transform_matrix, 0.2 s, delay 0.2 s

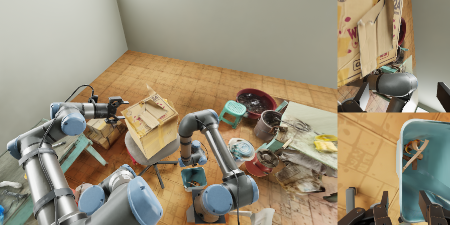R 399 -297 -327, -17 -2 -99, -98 -12 17, 43. L 404 161 476, 45 -73 -51, 40 -34 85, 88. Camera -109 -67 1075, 64 0 -77, -1 -100 -1
right matrix: 0.121 -0.978 -0.171 0.399 -0.993 -0.120 -0.017 -0.297 -0.004 0.171 -0.985 -0.327; gripper: 0.043
left matrix: 0.796 0.404 0.451 0.404 0.588 -0.340 -0.733 0.161 -0.143 0.849 -0.509 0.476; gripper: 0.088

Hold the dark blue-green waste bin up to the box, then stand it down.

right matrix: 0.121 -0.978 -0.172 0.399 -0.993 -0.120 -0.017 -0.297 -0.004 0.172 -0.985 -0.321; gripper: 0.044
left matrix: 0.796 0.404 0.451 0.404 0.589 -0.340 -0.733 0.161 -0.143 0.849 -0.509 0.476
